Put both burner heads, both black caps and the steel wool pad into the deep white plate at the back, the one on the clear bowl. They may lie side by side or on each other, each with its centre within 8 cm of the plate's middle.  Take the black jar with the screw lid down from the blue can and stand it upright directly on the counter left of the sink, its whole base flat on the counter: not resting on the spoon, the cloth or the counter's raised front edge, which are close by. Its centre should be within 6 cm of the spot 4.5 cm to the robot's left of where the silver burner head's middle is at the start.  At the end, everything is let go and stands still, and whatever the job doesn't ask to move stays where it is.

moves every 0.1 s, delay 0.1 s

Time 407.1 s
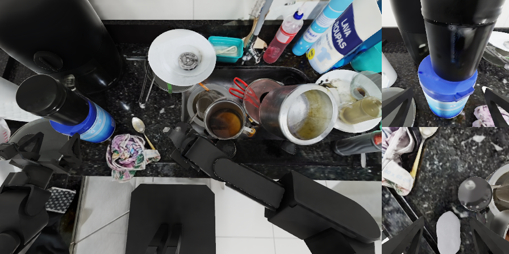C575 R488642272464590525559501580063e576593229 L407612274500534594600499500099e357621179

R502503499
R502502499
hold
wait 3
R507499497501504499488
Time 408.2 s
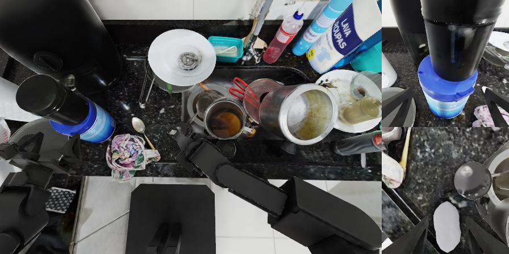C575 R492645270469591527566500575051e578594225 L407612274500534594600499500099e357621179

R503498495501507501500
R501496496501504501500
R499497499501503502500
R499499500501504502500
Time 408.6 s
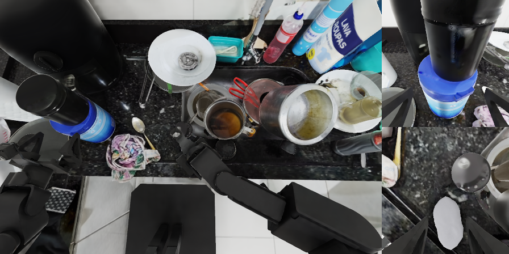C575 R494647268471591530572500569051e578596223 L407612274500534594600499500099e357621179

R499501500501505501500
R497499502501504501500
R495496502
R494495502
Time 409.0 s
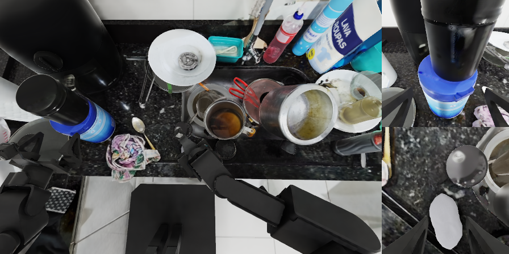C575 R496649268474591531576499565051e578597222 L407612274500534594600499500099e357621179

R494494502
R493494502
R495495502
R497495502
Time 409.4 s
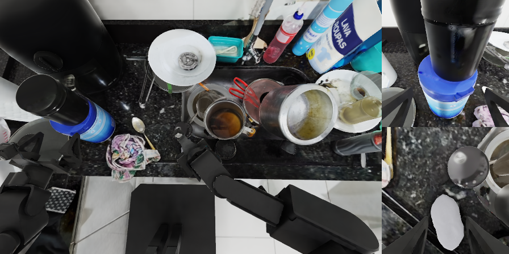C575 R495649268473591531576500565052e578597222 L407612274500534594600499500099e357621179

R499495502
R499497501
hold
hold
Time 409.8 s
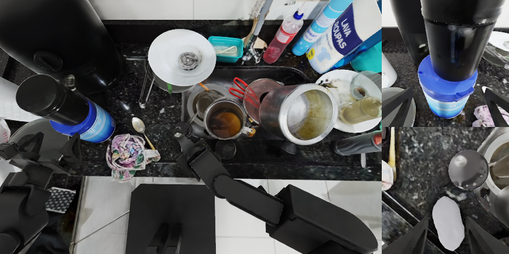C575 R494648268473591532576500565052e578597222 L407612274500534594600499500099e357621179

hold
R496501503500495500508
R493503505500489500508
R496510509500491500505
R502514512501496499500
R503516508500498498500
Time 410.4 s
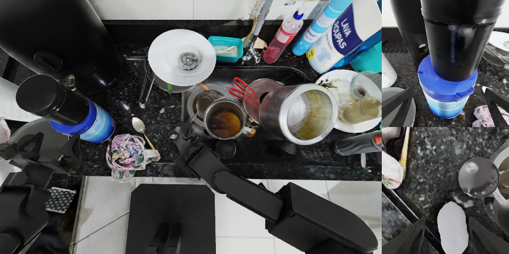C575 R491649269467590529568501573059e577597223 L407612274500534594600499500099e357621179

R502512504
R504511500499498498500
R506511498499497498500
R509512497498498498500
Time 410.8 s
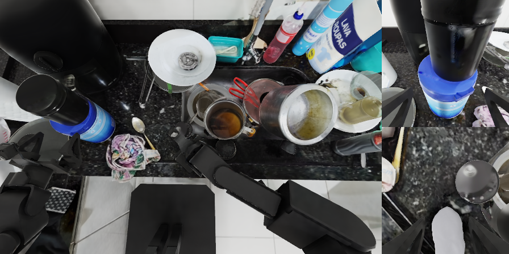C575 R491651271466589530566500575059e577597223 L407612274500534594600499500099e357621179

R511513497498499498500
R514514496498499497500
R514513496498500497500
R511512496497500497500
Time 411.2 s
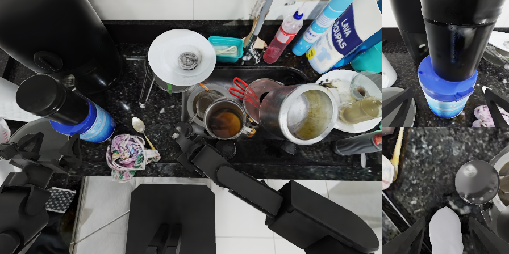C575 R492652271465589530565500576059e578596223 L407612274500534594600499500099e357621179

R508511495497500497500
R508510496497500497500
R507509496498500497500
R507509496498500498500
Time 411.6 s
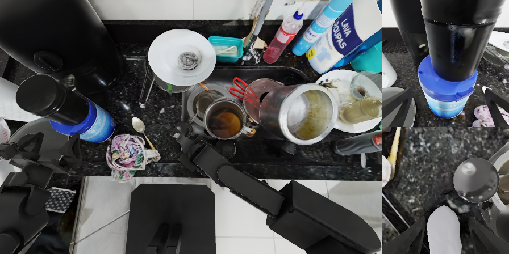C575 R493653271465589529565500576059e578596223 L407612274500534594600499500099e357621179

R506506498
R505503500
R501501500
R500500499
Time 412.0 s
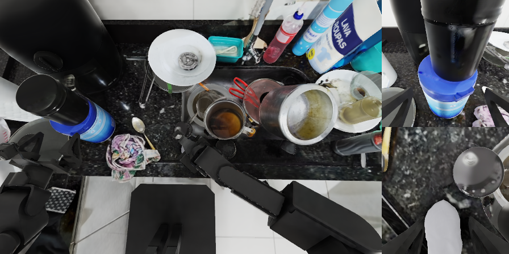C575 R494655270467590528565500576059e579596223 L407612274500534594600499500099e357621179

hold
hold
R500500500500500500461
R500500500500500500461
R499499500500500500474
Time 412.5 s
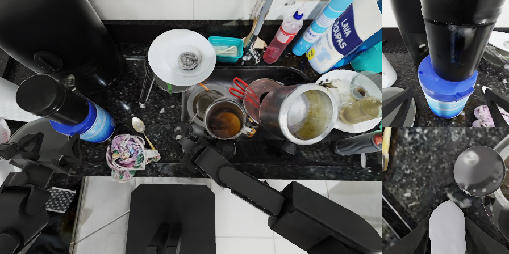C575 R495655270467590528565500576041e579596223 L407612274500534594600499500099e357621179

R500499501500500500484
R499499500500500500484
R500499501500500500484
R499489501
R500478501
R498466507
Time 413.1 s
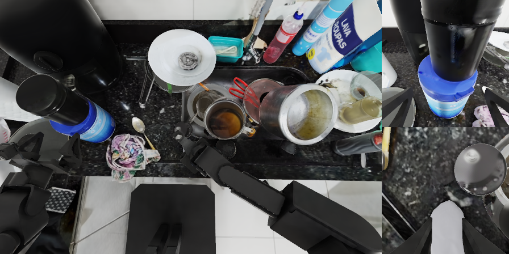C575 R495655269468591526565501576036e579595223 L407612274500534594600499500099e357621179

R495459514503501502490
R491463525503503502490
R489466534503505503490
R486472540504506504490
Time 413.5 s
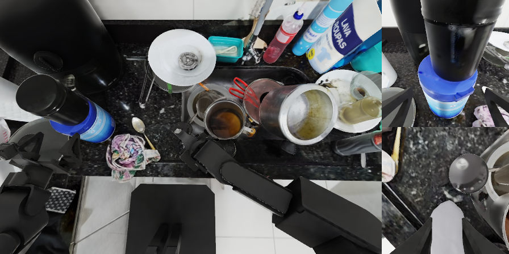C575 R495645272470592525566501575036e579591226 L407612274500534594600499500099e357621179

R486477543503507504490
R490481543501508503490
R491480545502509502490e481504519
R490479544502508503490e480503519
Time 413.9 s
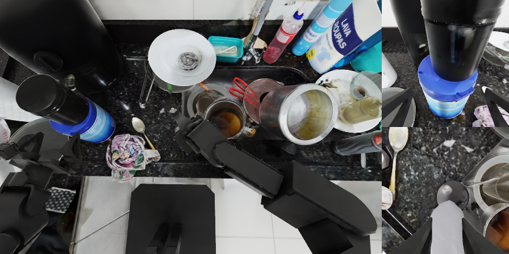C575 R491639284470592527572503570036e573591233 L407612274500534594600499500099e357621179

R489480542502508503490
R491480543502508503490
R490479543502508503490
R490481543501508503490
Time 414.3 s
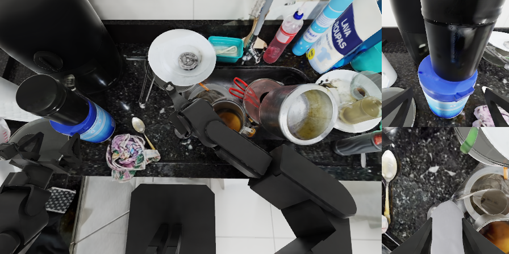C575 R488635298472591530577503563036e566591240 L407612274500534594600499500099e357621179

R489481543501508503490
R490483543501508503490
R490484542501508504490
R491486542501508504490
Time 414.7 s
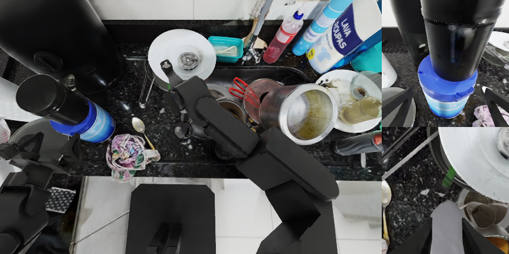C575 R484631311474591532582504556036e558589248 L407612274500534594600499500099e357621179

R490486542501508503490
R490487542500508503490e474487521
R489487542500508504490
R491491541501508502490
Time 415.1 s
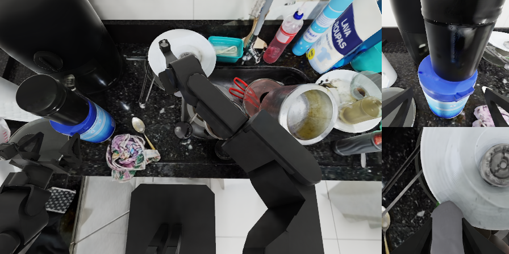C575 R481628326474590534587506549036e549586255 L407612274500534594600499500099e357621179

R490496538500507502490
R489498537499507502490
R490495539499508503490
R491498537499507503490
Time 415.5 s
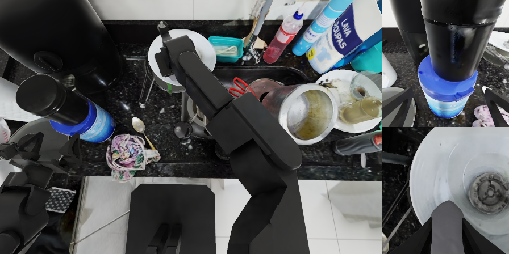C575 R478628340476590537591507542036e538581261 L407612274500534594600499500099e357621179

R493502531499507503490
R496503522499506502490
R497507514499504502490
R496508510500503503490
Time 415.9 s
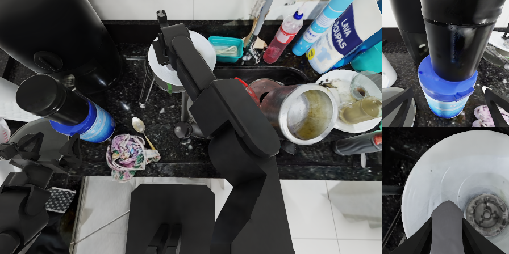C575 R476630350478590538593507536036e527576265 L407612274500534594600499500099e357621179

R495508507499502503490
R494506505
R493503505
R493501504
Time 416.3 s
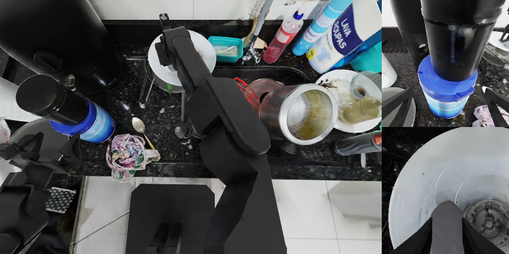C575 R476635352478590537593508535036e523576266 L407612274500534594600499500099e357621179

R493501503
R493503502
R493503501
R492501501500501502514
